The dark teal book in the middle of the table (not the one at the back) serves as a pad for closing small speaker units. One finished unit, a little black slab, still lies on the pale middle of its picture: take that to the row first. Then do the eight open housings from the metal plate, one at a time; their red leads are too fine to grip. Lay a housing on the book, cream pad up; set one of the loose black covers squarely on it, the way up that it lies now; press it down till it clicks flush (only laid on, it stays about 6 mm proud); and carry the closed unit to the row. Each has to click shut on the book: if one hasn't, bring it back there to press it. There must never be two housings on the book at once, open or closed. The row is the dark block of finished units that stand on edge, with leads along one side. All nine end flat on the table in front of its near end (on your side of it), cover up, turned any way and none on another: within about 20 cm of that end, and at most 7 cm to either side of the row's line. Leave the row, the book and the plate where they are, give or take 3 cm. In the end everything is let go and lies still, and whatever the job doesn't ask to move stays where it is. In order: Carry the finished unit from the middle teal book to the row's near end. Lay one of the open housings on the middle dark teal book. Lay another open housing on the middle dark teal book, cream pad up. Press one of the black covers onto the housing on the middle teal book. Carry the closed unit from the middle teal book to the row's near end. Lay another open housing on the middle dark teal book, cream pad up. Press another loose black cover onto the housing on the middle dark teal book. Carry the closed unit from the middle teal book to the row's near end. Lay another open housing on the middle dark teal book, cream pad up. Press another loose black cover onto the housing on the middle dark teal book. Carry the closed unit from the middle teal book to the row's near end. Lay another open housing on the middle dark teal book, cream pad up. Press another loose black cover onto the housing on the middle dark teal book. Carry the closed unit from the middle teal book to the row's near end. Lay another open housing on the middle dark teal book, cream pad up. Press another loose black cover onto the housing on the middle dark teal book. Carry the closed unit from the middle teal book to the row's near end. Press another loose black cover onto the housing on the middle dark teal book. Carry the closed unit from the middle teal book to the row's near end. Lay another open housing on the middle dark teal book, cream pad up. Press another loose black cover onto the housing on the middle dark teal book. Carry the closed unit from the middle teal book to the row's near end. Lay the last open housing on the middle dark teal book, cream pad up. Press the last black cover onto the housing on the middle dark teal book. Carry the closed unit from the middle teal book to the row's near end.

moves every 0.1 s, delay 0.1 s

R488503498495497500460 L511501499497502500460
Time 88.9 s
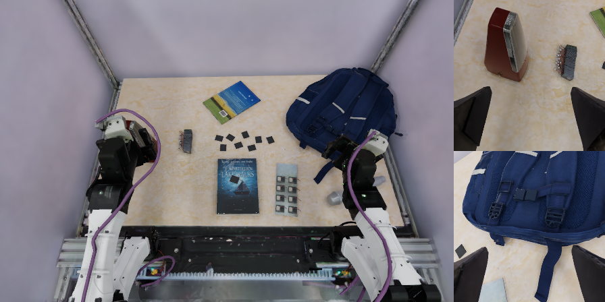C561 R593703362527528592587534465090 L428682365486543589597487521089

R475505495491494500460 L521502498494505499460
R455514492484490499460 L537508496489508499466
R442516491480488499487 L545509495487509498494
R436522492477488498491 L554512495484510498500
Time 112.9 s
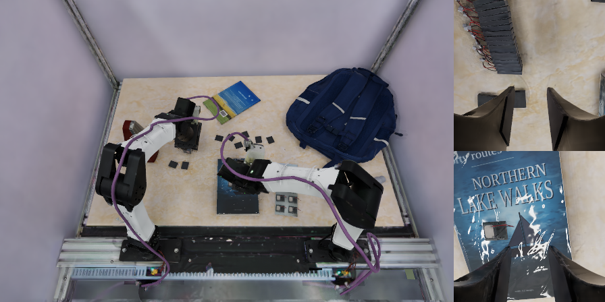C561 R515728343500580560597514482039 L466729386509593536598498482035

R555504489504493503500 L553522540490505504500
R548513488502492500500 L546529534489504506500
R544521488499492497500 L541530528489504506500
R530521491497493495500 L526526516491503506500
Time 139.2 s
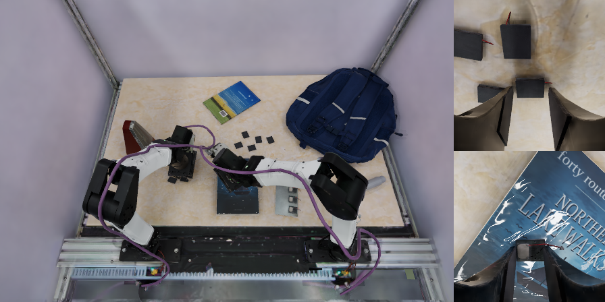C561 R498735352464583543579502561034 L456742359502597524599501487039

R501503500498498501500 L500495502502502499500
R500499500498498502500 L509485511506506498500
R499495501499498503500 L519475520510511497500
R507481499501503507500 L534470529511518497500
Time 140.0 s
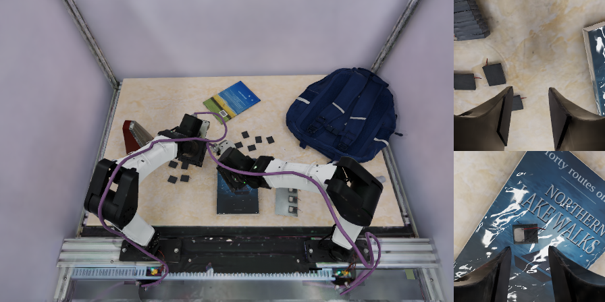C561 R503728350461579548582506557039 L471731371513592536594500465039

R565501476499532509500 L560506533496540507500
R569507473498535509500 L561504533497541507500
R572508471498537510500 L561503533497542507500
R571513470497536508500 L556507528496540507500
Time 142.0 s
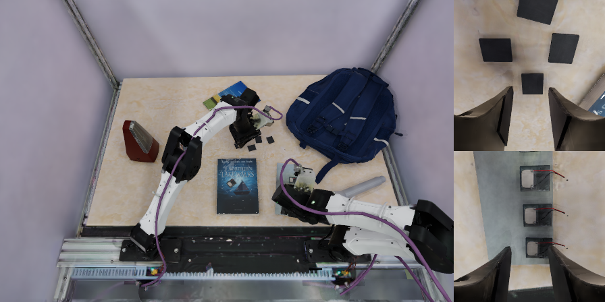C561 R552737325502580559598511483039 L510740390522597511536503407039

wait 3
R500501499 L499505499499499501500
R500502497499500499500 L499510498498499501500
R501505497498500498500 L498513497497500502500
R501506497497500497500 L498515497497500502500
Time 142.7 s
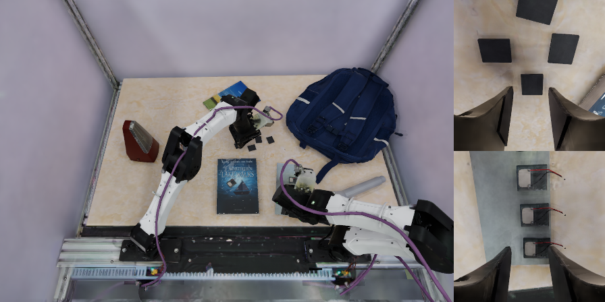C561 R552737325503581559598510482039 L510741390522597511535502407039

R503509496496500495500 L498516497497500502500
R504510495496500494500 L498516497497500502500
R503508496497500495500 L498515497497500502473
R502506497497500496500 L498515497497500502473
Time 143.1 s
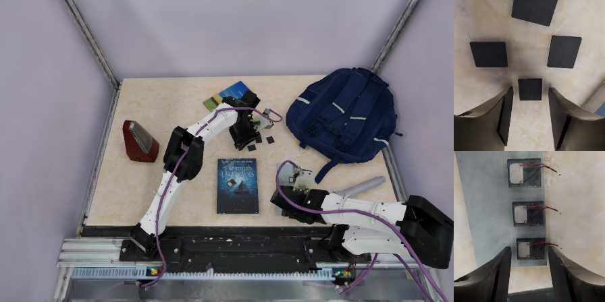C561 R554740324507582557598504482039 L509743390521597509535501406036

R502506497497500497479 L498514497497499502479
R502505497497499497479 L497512497498499502491
R502505497498499498483 L498504498499499501491
R501504497498499498491 L499498500501500500491
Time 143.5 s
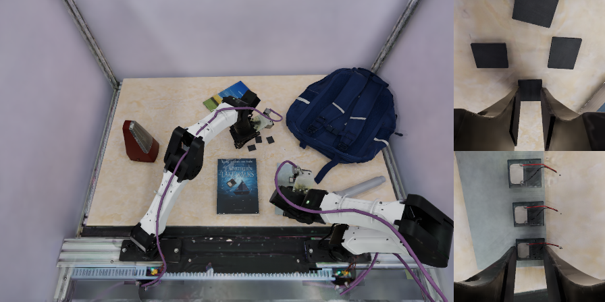C561 R554740324507582557598504482028 L509743390521597509535501406021

R499500499499499501491 L500474495505498496490
R497496500500499503491 L501451490509496493490
R494489502503500507490 L498444474510492492490
R490483504505500510490 L500438466512489490490
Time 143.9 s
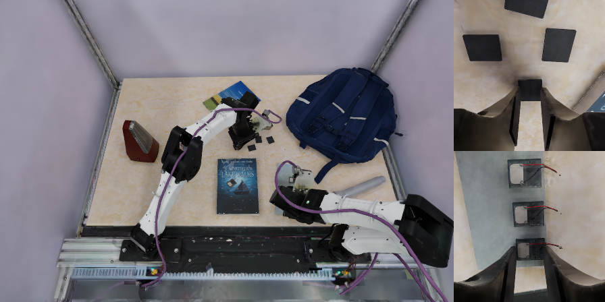C561 R553739324507582557598505482028 L508741386521597509536501407021

R490482504505500511490 L499451455511485490490
R491484504504499510490 L496469448508482491490
R494491502502499506490 L493489445504480494490
R497496500501499503490 L491499444502478496490
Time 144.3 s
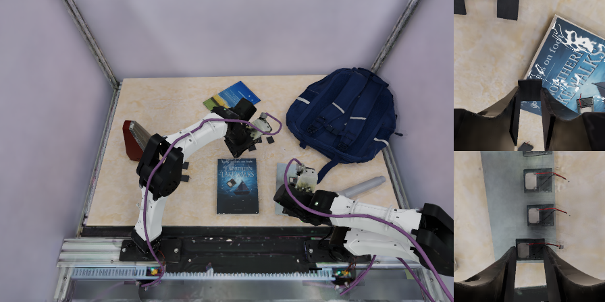C561 R551734326499578562597516482028 L506728369526595515544502410021

R498500499 L492506451501479498490
L492510455501480499490
R498500499 L494510471501483500490
R498500499 L494510483502486500490
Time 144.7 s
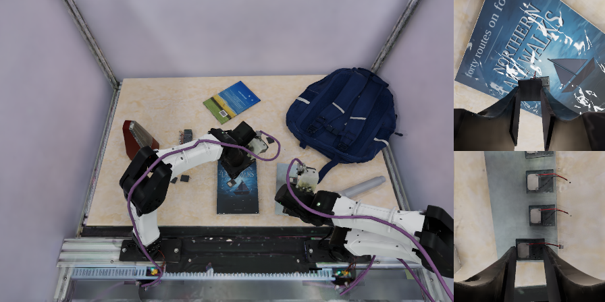C561 R551734326498578563597517482028 L503732351522596515556500417021

R498499500 L497504496503489499490
R498499500 L497500502504492499490
R498499500 L498496504505494498490
R498499500 L498495504505496499490
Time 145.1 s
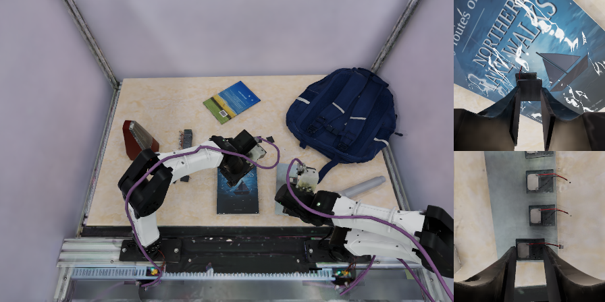C561 R551734326498578563597517482028 L503735347520597514562499421021

R498499500 L498495504505497499490
R498499500 L497495503504497499490
R498499500 L498495503504497499490
R498499500 L498497502503498499490
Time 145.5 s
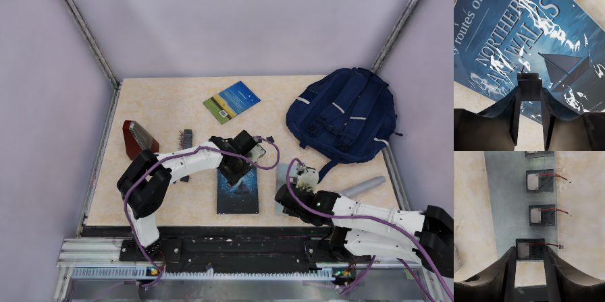C561 R551734326498578563597517482028 L503734348520596517563500423021

R498499500 L499499502
hold
hold
hold
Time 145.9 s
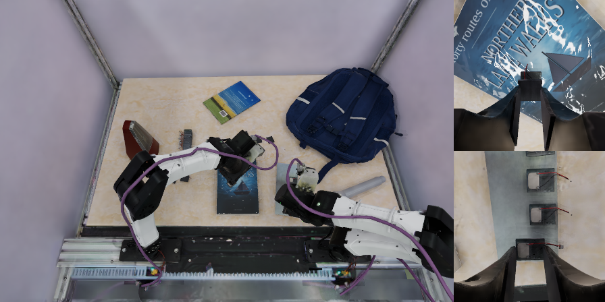C561 R551734326497578562597517482028 L502733349521596520565502424021

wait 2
L499503498498501501490
L499505498
L498508497497501502490
L498511497497501503490
L497514496496501504490
L496517496496501505490
L496518496495501505490
L496518496496501505490
L496518495495501505490
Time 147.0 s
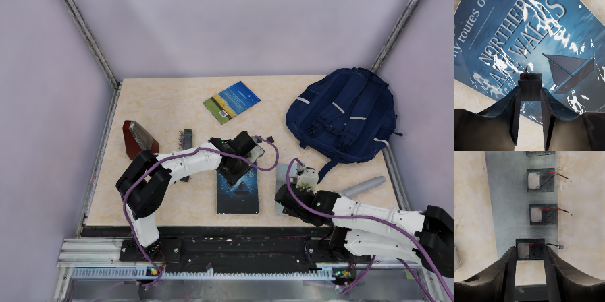C561 R551734326497578562597517482028 L502735348519596518565502424021

L496518495495501505490
L495519495495501505490
L495520495495501505490
L495519495495501505490
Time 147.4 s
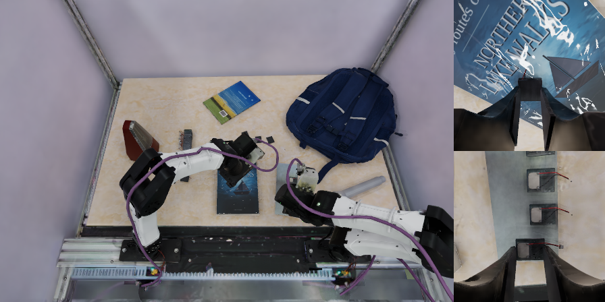C561 R551734326497578562597517482028 L501738348517597517565502424021

L495520495495501506490
L496516496496501505514
L496512496497501504500
L498505497498501502489
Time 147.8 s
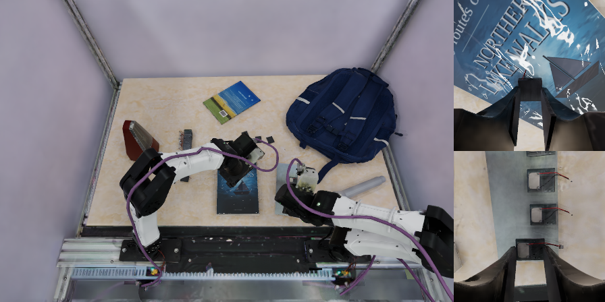C561 R550734326497578562597517482028 L501738348517597516565502424027

L501495499500501499479
L502485501502501496483
L503476502504500494491
L503477502504500495491
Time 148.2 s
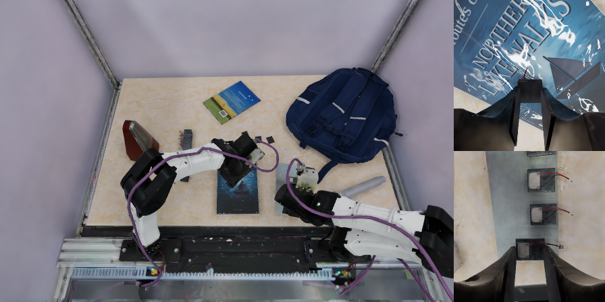C561 R550734326497578562597518482028 L501738348517597517564502424022

L502484502503500496491
L500494500
hold
hold
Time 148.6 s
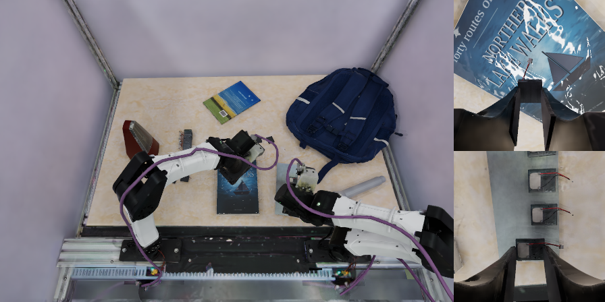C561 R550734326497578562597518483028 L502733349522595521565502424022

R488491506502496503490 L490495499501498498490
R477483512505492505490 L481489498502495496490
R461482518504484503490 L465488497503490495490
R452488521503478498490 L455487500505486494490
R443496524501472493490 L445492502505483494490
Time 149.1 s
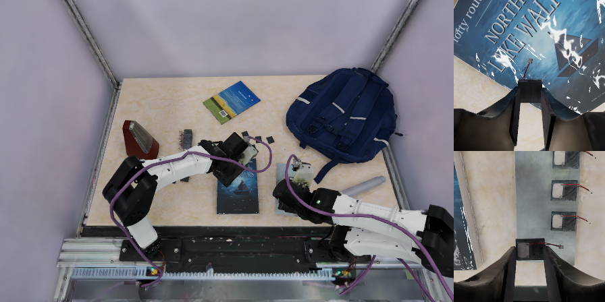C561 R544729330489575565597522490028 L496731347522595522568502426022

R438502526501468491490 L438498501505481495490
R433501529501465492490 L434502501504480496490
R429496532502464495490 L432504500505480497490
R430497532502464496490 L433509499503481499490
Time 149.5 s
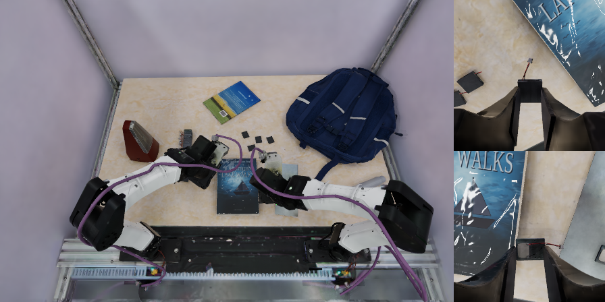C561 R526730338479578559598512518028 L475730346521593531581501442022

R433499530501465496490 L434516497500483501490
R444503526500468495490 L441523494496486504490
R452507523499471495490 L447527491492489504490
R468511516498478495490 L464524491491495503490
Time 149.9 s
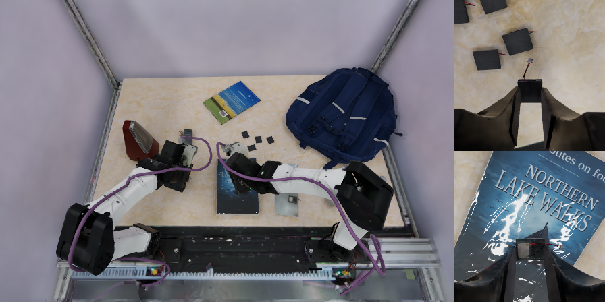C561 R505729348465579551587507548028 L454735346511593534593502462022

R481513510498484496490 L476519493492498502490
R495516504497490496490 L490516494492502501490
R502518502496494496490 L496517492491503501490
R504517502496497496490 L499516492492503501490
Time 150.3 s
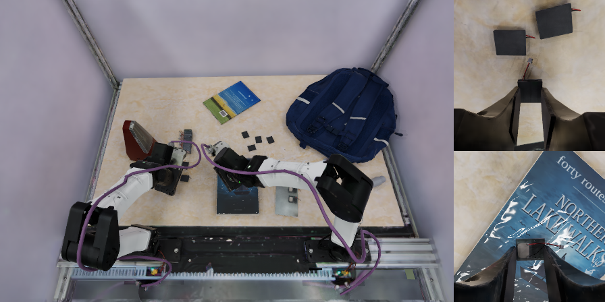C561 R498732351461581544579505561028 L445740344507596528594503467022

R504516503497499497490 L499514493492502500490
R504512503497500498514 L499511495494501500515
R504509503498500499512 L500508496496501500515
R504506503498500499510 L500504499498501499513
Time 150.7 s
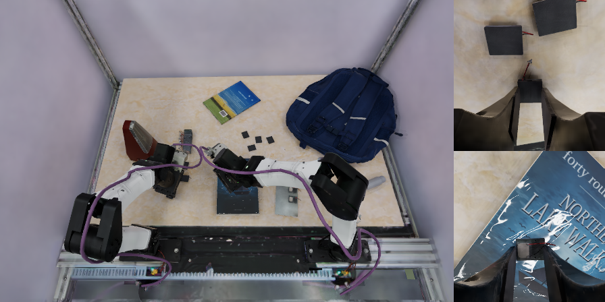C561 R498735351462583542578503563034 L445743342505597522594503466028

R503504503498500500500 L500502500
R502499503499500501500 L500497502502501499500
R502495504500500502500 L501492505504501498500
R510481503502505506500 L511482514509504496500
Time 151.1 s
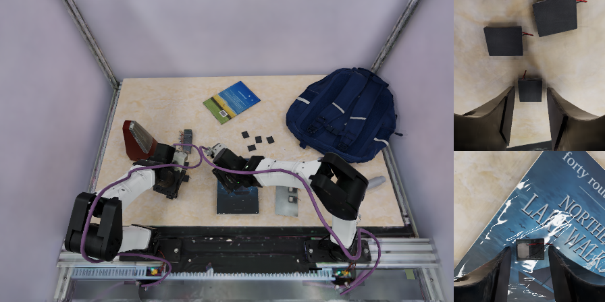C561 R498735351462583542578503563040 L445743342506597523594503466035

R518469502504509510500 L521474523513507495500
R535468498504517511500 L536471531513512495500
R550476495503523510500 L549469539512516495500
R564493493501530508500 L559473546509519496500
